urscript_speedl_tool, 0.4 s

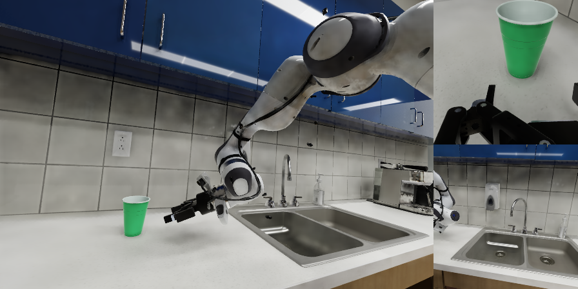R -153 224 627, -92 39 1, 0 -1 100, 87. Camera 297, 0 -6 100, 100 -8 0

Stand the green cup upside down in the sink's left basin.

speedl(in_tool([0.000, 0.002, -0.002, -0.01, -0.01, 0.01]), a=5)
rq_move(1)
